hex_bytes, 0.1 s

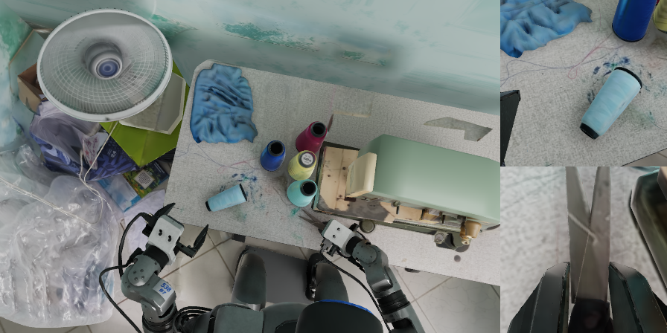R 201 1034 2, -54 74 41, 55 -7 83, 17. L -128 815 22, 45 57 69, 84 -2 -54, 82. Camera 1052, 0 99 16, 100 0 0

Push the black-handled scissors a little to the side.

7F87F9810800800800FFF800800800800800800000
